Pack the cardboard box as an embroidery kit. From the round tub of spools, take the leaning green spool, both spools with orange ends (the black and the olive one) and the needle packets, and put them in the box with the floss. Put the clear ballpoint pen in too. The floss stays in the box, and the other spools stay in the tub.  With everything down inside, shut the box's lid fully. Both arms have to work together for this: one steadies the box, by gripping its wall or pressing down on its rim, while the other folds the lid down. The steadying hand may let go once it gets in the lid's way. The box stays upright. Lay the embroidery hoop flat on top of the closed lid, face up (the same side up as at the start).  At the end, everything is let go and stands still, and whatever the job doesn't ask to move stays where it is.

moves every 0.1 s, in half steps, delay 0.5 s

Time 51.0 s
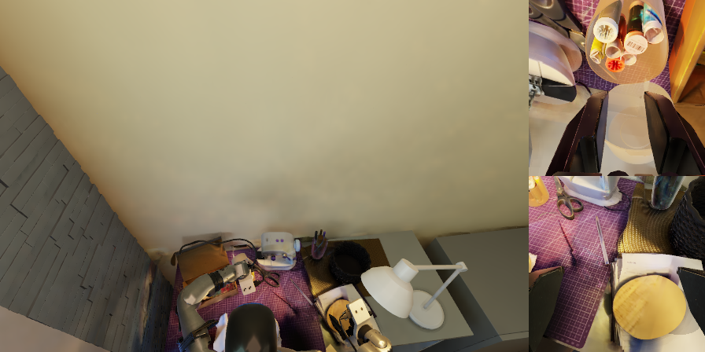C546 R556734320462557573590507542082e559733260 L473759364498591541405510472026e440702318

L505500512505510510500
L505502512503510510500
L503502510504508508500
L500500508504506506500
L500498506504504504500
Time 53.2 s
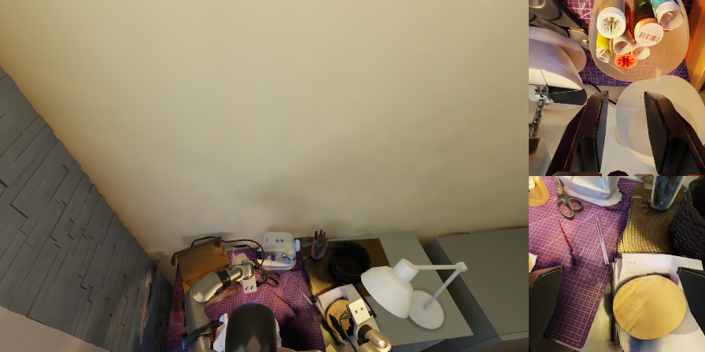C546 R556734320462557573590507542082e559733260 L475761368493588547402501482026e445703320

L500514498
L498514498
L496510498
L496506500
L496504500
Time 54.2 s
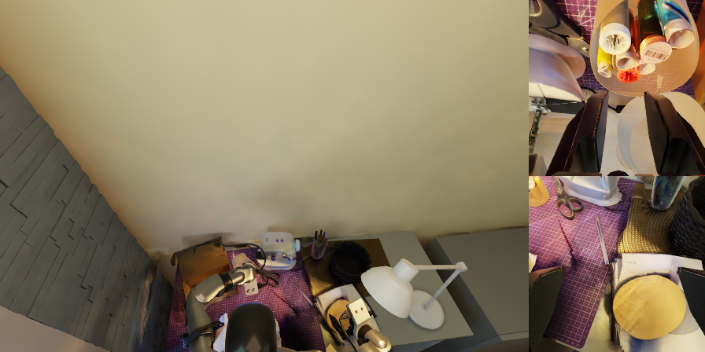C546 R556734320462557573590507542082e559733260 L475765368491587549402501481026e446706320

hold
L498504502
L498508504
L498508504
L500508504
L500510504
L498510504
L498506502
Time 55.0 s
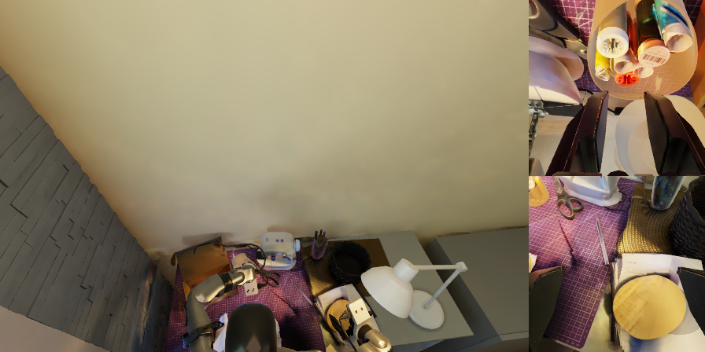C546 R556734320462557573590507542082e559733260 L475766368491587548402501480026e446706320

L498508500
L500512498
L500512498
L502510500
L500506500
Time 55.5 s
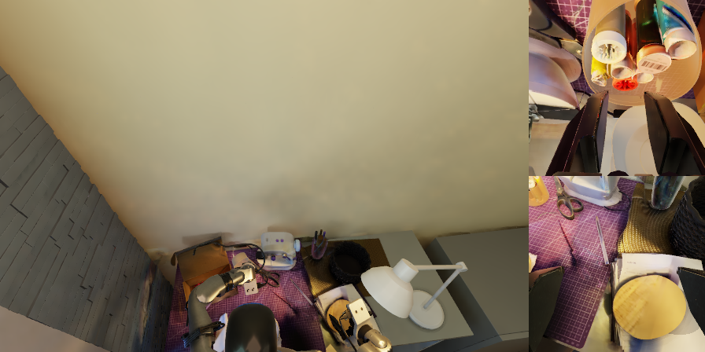C546 R556734320462557573590507542082e559733260 L474767369491587549402501479026e447707320

hold
hold
hold
hold
hold
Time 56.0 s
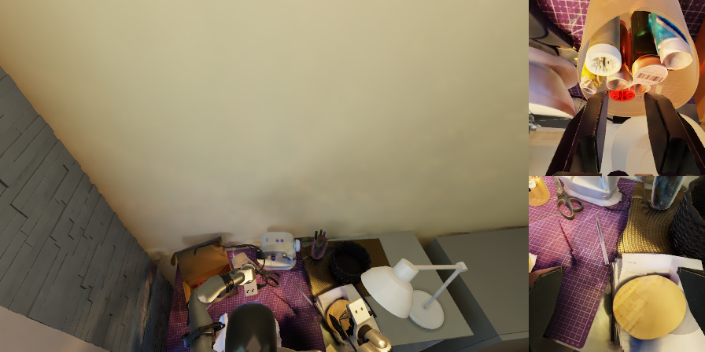C546 R556734320462557573590507542082e559733260 L474769369491587548402501480026e447708321

L500500500502500500474
L500500500502500500474
L500500500500500500484
L500500500500500500484
L498502500500500500484
L500488500
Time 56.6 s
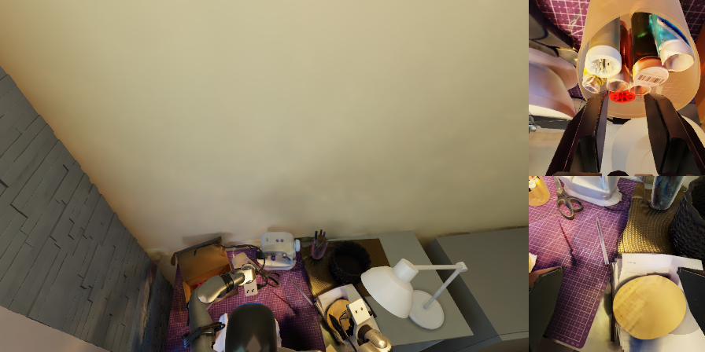C546 R556734320462557573590507542082e559733260 L474769369491587549402501480021e447709321

L500476500
L502472498
L506468498
Re505488484 L506466498
Re505484482 L506468498
R492506508500498500460 L508468498
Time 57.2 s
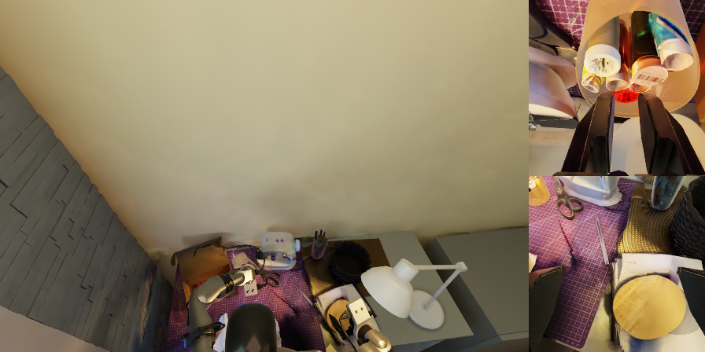C546 R556734320462557573590507542082e559733259 L474769369491586549402501480016e447708320

R489512517500498498460 L508466498
R485522517496496496460 L508462498
R481524517494496496473 L506462496
R485522515494498494485 L506468496
R485522515494498494495e508492502 L506468494498496494490
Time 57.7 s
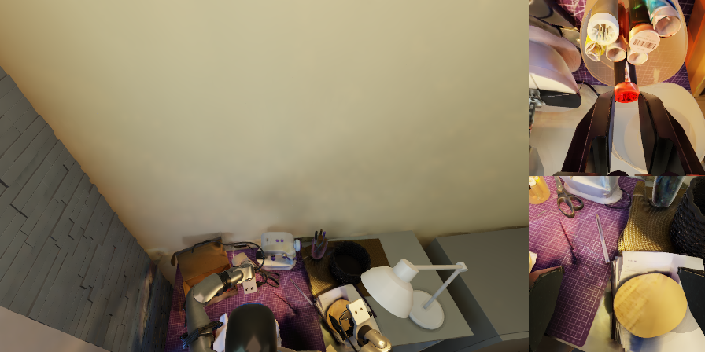C546 R556734320462557573590507542075e560732258 L474763369490586549402501480016e445704320

R485524515494496494500e508490502 L504466492496494492490
R481520513494494498500 L504468494498494492490
R485520515494496498500 L499478490497488486490
R485522515494498498500 L495484486493480480490
R485526517494498496500 L489488483491472472490
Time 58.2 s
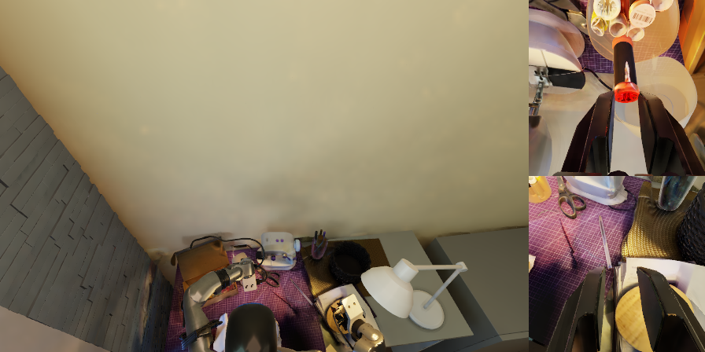C546 R553738324461559571590505544022e560733261 L474756368490586549402501480016e444700319

R485526517494498496500 L487496479490470467490
R485526517494498496500 L487496479490470467490
R487526515494498496500 L491496480490470467490
R487526515492498494500e509492510 L493494480490470465490
R487526517494498494500e509490512 L491494480490468465490
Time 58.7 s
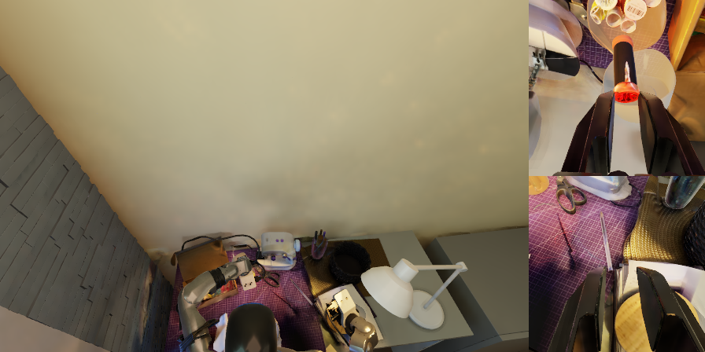C546 R549741328460562568588504547022e561733263 L472751367493589545405508469016e440698318

R479526517494496498500 L491494482492468466490
R481524517494496498500 L491494482492468468490
R483524515494496496500 L489494483492470468490
R485526513494496496500 L489494483490470465490
R485528515494498496500 L489496485490470465490
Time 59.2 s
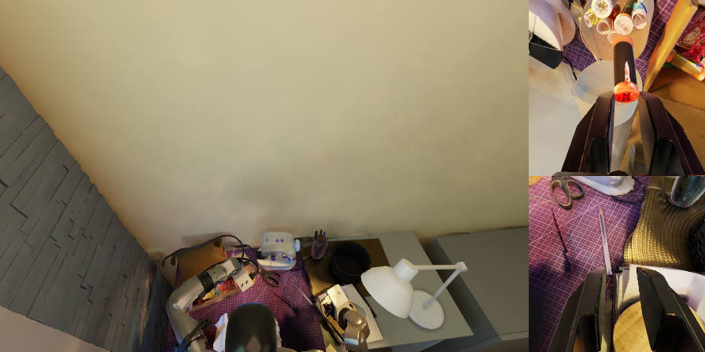C546 R547746332462565566587502548022e562733267 L467751363502593538418523448016e433699314

R487526517496498494500 L489496487490468465490
R487526517496498494500 L489496489492468468490
R487526515494498494500 L486496491492468468490
R487524517496498496500 L486498493492470466490
R487526515494498496500 L486498495492470466490
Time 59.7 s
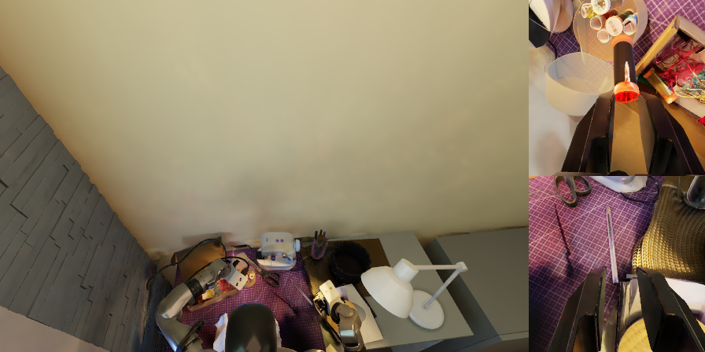C546 R542751336460569561585502553022e562733272 L461751358515593532444535425016e425701308

R489528515496498496500e503496516 L484498497492470466490
R487528515496498496500e501496516 L482496499492468466490
R485526515496496496500 L482498501492468466490
R483524517 L482498503492468466490
R485526515496498496500 L480498505492468466490
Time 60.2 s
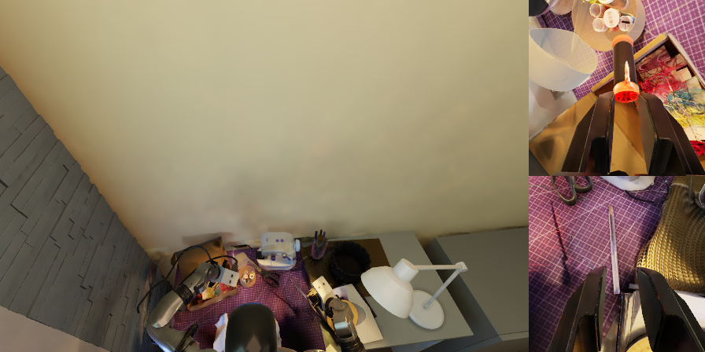C546 R538756340461572558583501555022e562734277 L456752356529591531474538411016e420702303

R485526515496498496500 L478498507492468466490
R487526515 L480500507494468468490
R487526515498498496500 L480504507494470468490
R491518512 L488500505497478478490
R491516512 L492506508499484482490
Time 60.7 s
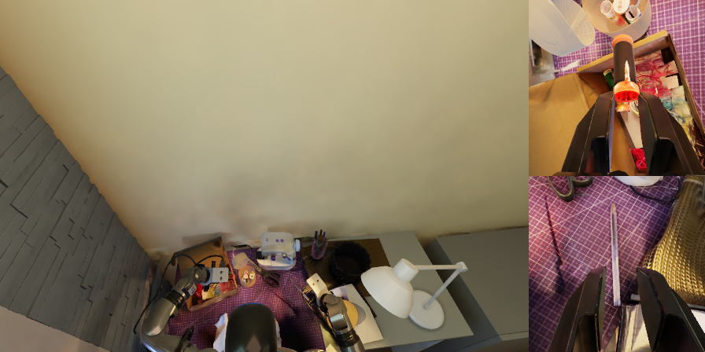C546 R535761344462575554582500557022e561734281 L450754355541585532505533406016e417704298

R491518512498500498500 L494512508499488486490
R487520515 L492522508499488486490
R489520513498498498500 L498522508501492488490
R491520512 L500524506502496492490
R491516512500498498500 L502524506
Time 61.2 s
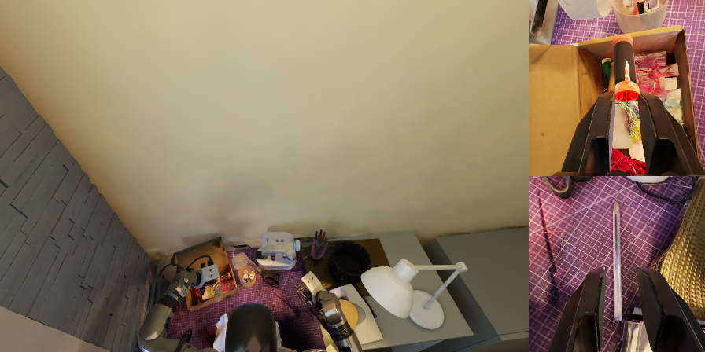C546 R533766347463577552580499559022e560735285 L445756355550579537531523408016e416707295

R489516511 L502528506
R489516513500500498500 L502530506
R491516514 L500530504
R494508510 L498530504
R496502506 L500530502
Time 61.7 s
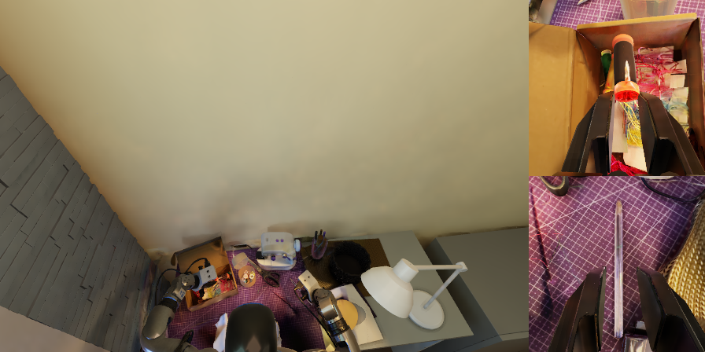C546 R531770349463579549580499561022e558736288 L443762356552576539538520410016e416709296

R498498504 L500518502
R498498504 L500506502
R498496506
R498498504 L502500500500498498514
R496498502 L504500500500498498512
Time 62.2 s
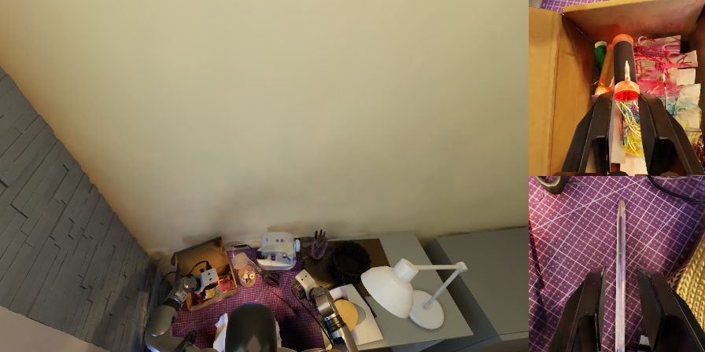C546 R529774351464580548579499561022e556737290 L443769357553576539538520410016e417714298

R496498502 L504500500500498498509
hold
hold
hold
L498488498
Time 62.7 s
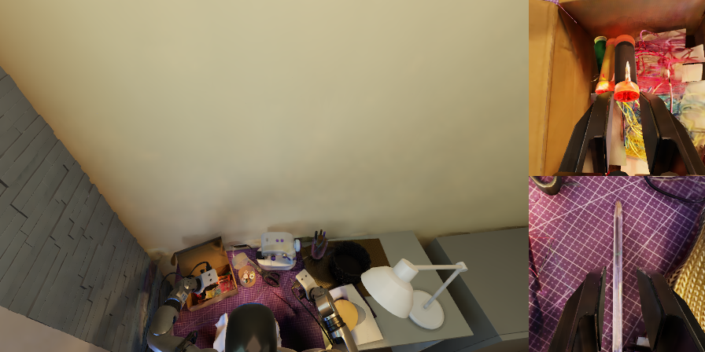C546 R530774351465580549579498561022e556737290 L443771357552575540538521410018e418715298

L496480496
L494476496
L496474500
L496476500
L496478498
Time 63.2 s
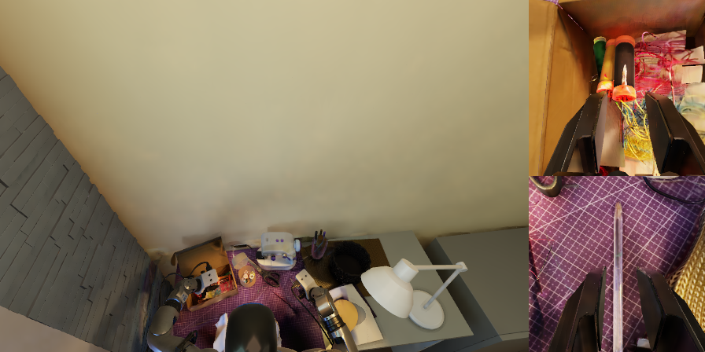C546 R529774352465580549579498561022e556737290 L443771357552575540539520410027e418715298

L496482500
L498482500500502500540
L498482500500502500540
L496484500500500500530
L496486500502500500511
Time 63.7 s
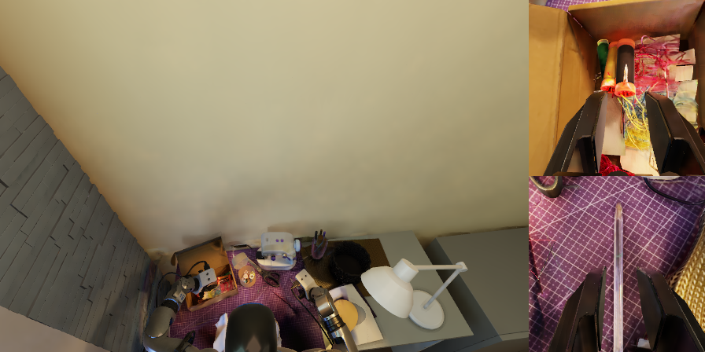C546 R529774352465579549579498561022e556737290 L442767356552575540540520410027e417713296

L498486502
L498484502
L498486502
L496488500
L496488500
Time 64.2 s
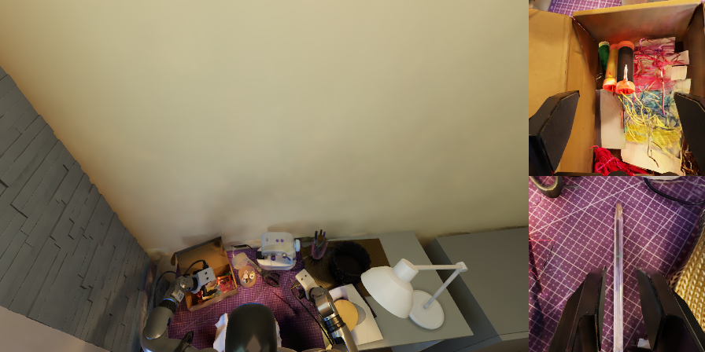C546 R529774352465579549579498561022e556737290 L441764355553575539539519410070e416711295

L496486502
L498486502
L498486502
L498488502
L498488502
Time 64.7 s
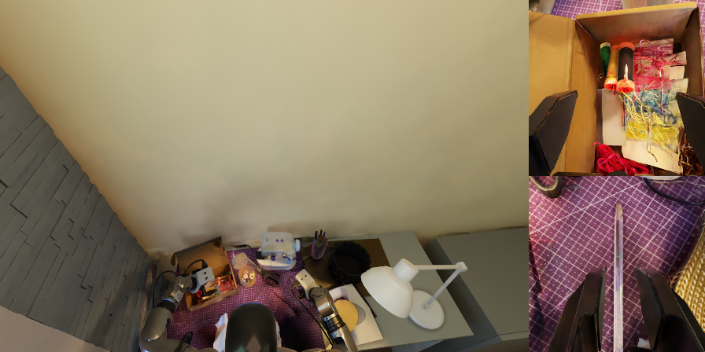C546 R529774352465579549579498561022e556737290 L441762355553575539539520410072e415710295

L498488502
L496488502
L498490502
L498492502
L498494502
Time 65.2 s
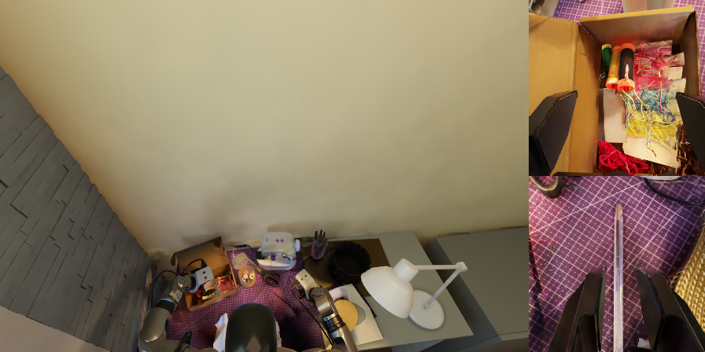C546 R529774352465579549579498561022e556737290 L441760355553575539539520410072e415709294

L498494502
L498494502
L500496502
hold
hold
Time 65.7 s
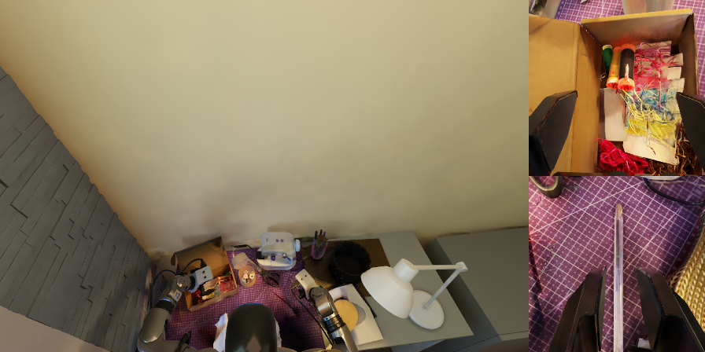C546 R529774352465579549579498561022e556737290 L440759355553575539539520410072e415708294

hold
R502508500
R502518500
R502524500
R504526498
R506522500
R506520498
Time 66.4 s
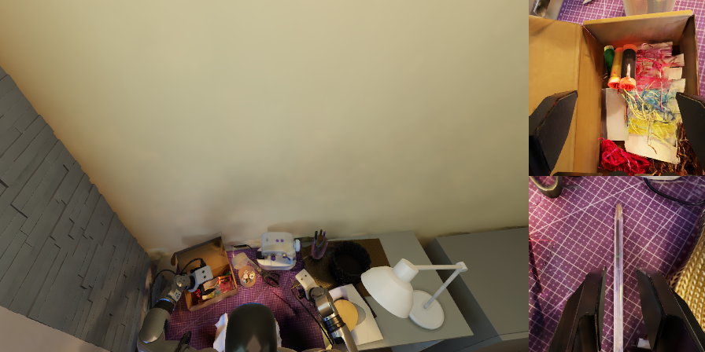C546 R529774352464579549579498561022e556737290 L440759355553575540539520410072e415708294

R506516498
R504516498
R504516498
R504514498
R506514498
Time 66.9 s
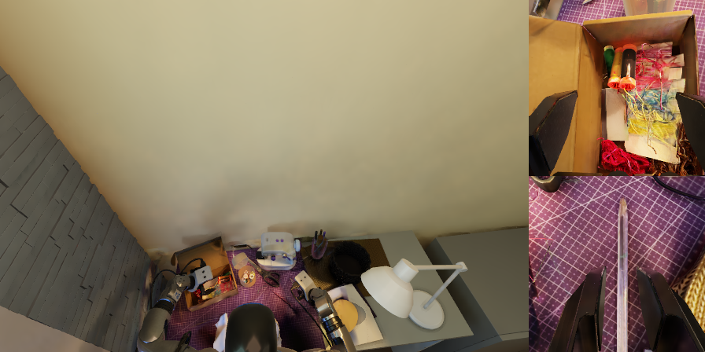C546 R528777352463579549579499561022e555738289 L440759355553575540539520410072e415708294

R504514498
R504514498
R504512498
R504508496
R504506496
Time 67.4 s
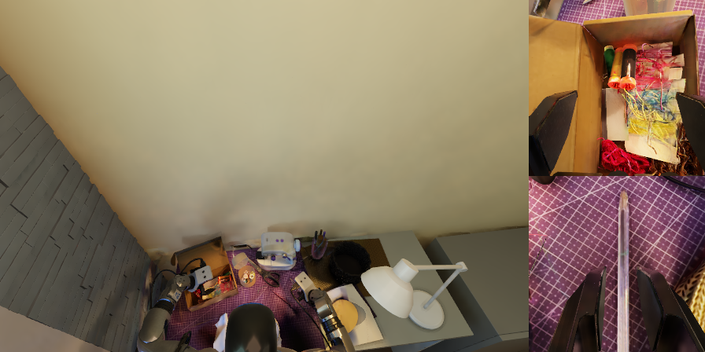C546 R529780352463579549579499561022e555739289 L440759355553575540539520410072e415708294

R504506498498498498478
R504504498498498498478
R504504498500500498492
R506504496500500498492
R504502498498500498492
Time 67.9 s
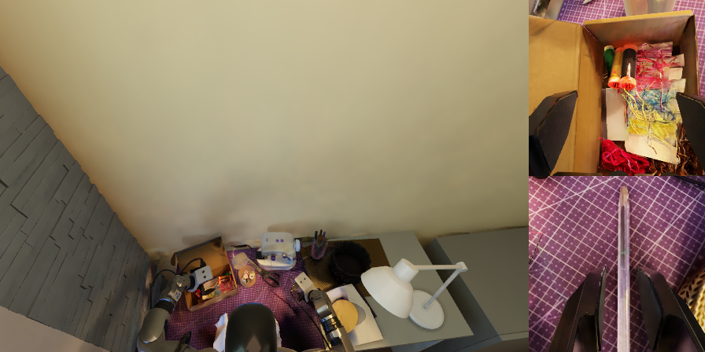C546 R529781352463579549579499561022e555739289 L440759355553575540539520410072e415708294

R504490496
R504480498
R500478498
R496482504
R496486506
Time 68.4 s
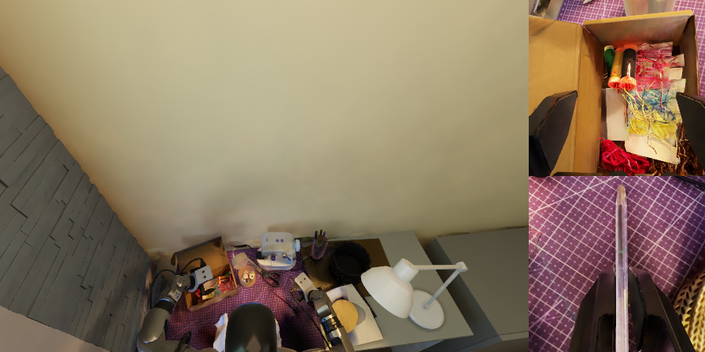C546 R529782352463579549579498562008e555739289 L440759355553575540539520410072e415708294

R498490506
R496490508
R496492506
R496492506
R496492506
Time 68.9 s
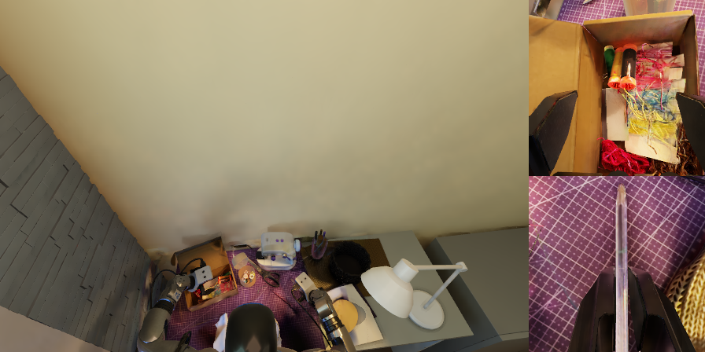C546 R530780351466581548579497561008e555738289 L440759355553575540539520410072e415708294

R498494504
R498496504
hold
hold
hold
hold
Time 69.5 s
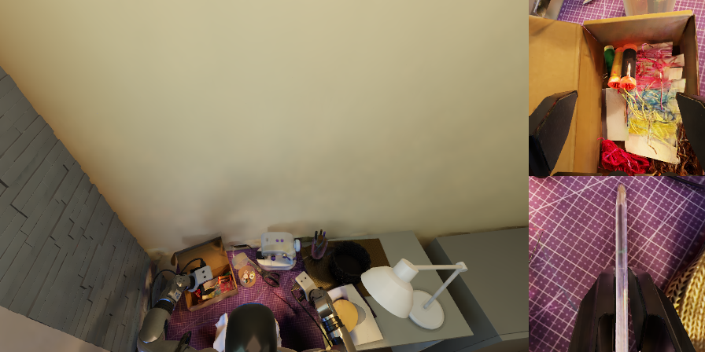C546 R530779351465580548579497561008e555738289 L440759355553575540539520410072e415708294

R496490498 L494490504502498506500
R494478498 L490480507503494512500
R494476498 L488482505503496512500
R488480497 L488486505503496514500
R480484495 L486482507503496516500
R474484495 L483478511505494518500
R470484492 L483478511505494518500
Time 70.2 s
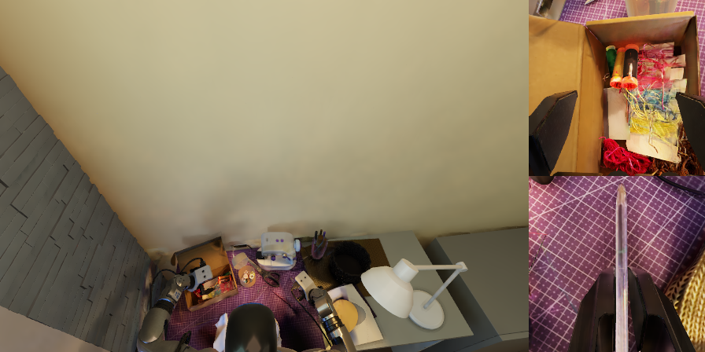C546 R529778352465580549579497562008e555738289 L440757355551575541540522411072e415707293

R478488495 L488486507503496514500
R478492493500498500492 L488488507503496512500
R474492495 L488490509503496512500
R468490494502496498492 L485486513505496514500
R466492492502494498492 L485486513505496514500
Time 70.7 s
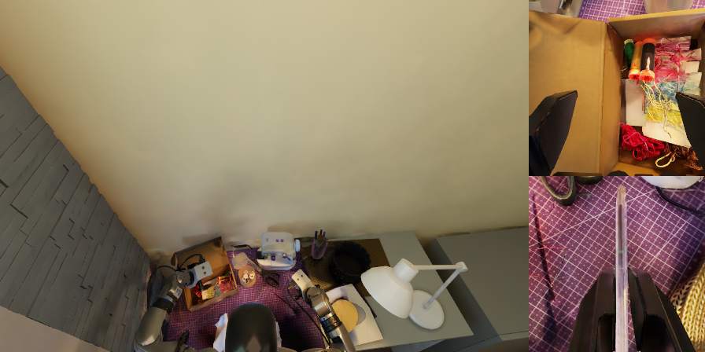C546 R525773351464580549579497562008e555738291 L437752358541579546540529413072e415704292

R466494490502494498492 L487488513505496514500
R466492490502494498492 L489488513505496514500
R472494493500494498492 L493490512503496512500
R472496493500492498492 L493492514503498512500
R468498492502490496492 L491492518503498512500
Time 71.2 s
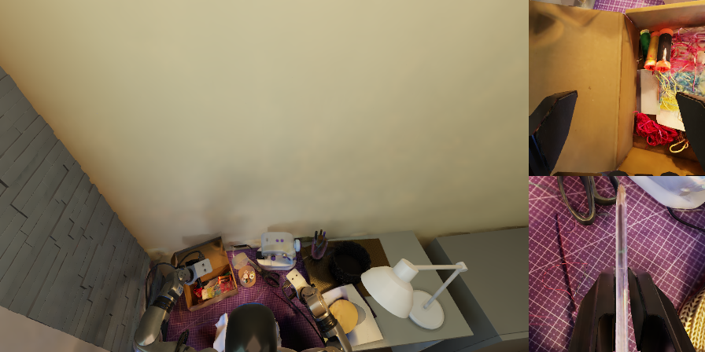C546 R520770351464579550578496563008e552739293 L434749360532581549541535416072e415703293

R462498492504488496492 L489490519505498512500
R462496492504486496492 L487490519505496514500
R464496492504488496492 L485492519503496514500
R464496492504488496492 L485492519503496514500
R468498492504490496492 L485494515503496512500
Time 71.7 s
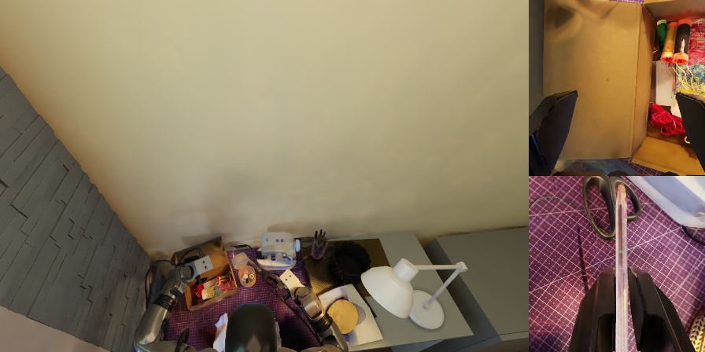C546 R513768350462578549575495566008e549740295 L432746362524582553540541418072e415702294

R470498494504488496492 L487496517503496514500
R466496494504488496492 L487496521505496514500
R464496494506488496492 L485494525505494514500
R464496492506488496492 L483494525505494514500
R466498492504488496492 L485494525505494516500
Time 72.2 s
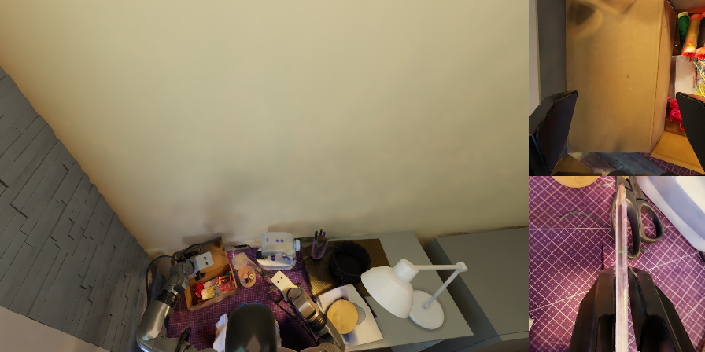C546 R506766349459577549568491573008e547740297 L430744366516582556538547420072e416701296

R464496494504488496492 L483494523505496516500
R466498494504488496492 L483494521503496514500
R468498494504490496492e491492516 L485496519503496512500
R468500496504490496492e491492518 L489496517503498510500
R462502492502488498492 L489496515503498510500
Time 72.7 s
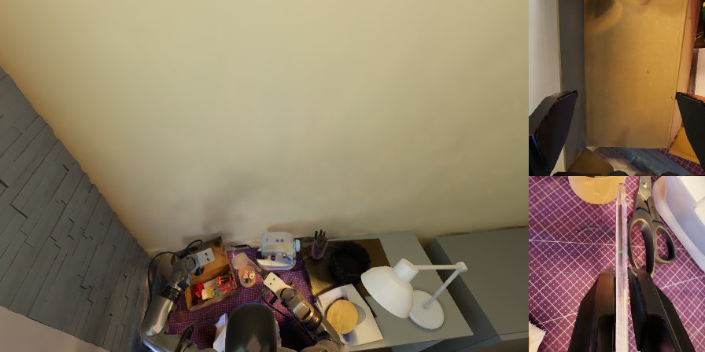C546 R499765348456576548562487578008e544740300 L428743370507581559536553423072e418702299

R464502494502490498492 L491496518503498510500
R462500494504488498492 L493496518503498510500
R464500496504488496492 L491496518503498510500
R464500496504488496492 L489496515503498510500
R472500499504492496492 L491496514504498508500
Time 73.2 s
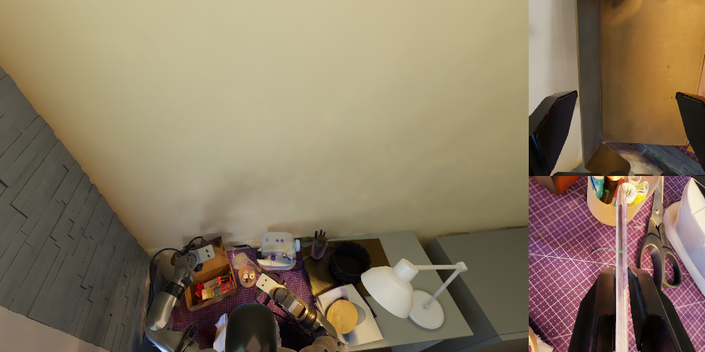C546 R492763348453574548555482582008e542739303 L426742374499580560534557425072e420702302

R474500499504494496492 L496496510502500506500
R470500500504494496492 L498496506
R466500502504492496492 L500498504
R466502502504492496492 L502498504
R466502502504492498492 L500498504
